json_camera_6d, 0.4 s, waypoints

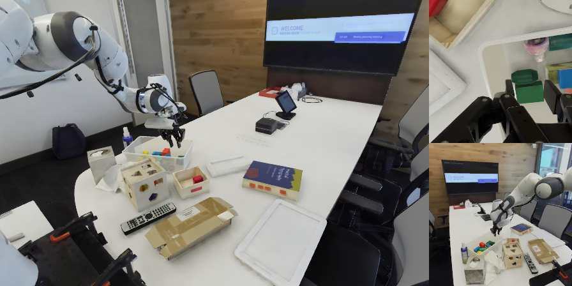R -192 11 1084, 13 85 52, -93 -7 35, 40. Camera 643, -2 -89 -45
{"arm": {"position": [-0.192, 0.011, 1.084], "rotation": [-0.335, 0.529, -0.780, -0.933, -0.071, 0.353], "gripper": 0.040}}

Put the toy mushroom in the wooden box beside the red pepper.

{"arm": {"position": [-0.209, 0.007, 1.104], "rotation": [-0.195, 0.579, -0.792, -0.974, -0.018, 0.227], "gripper": 0.031}}
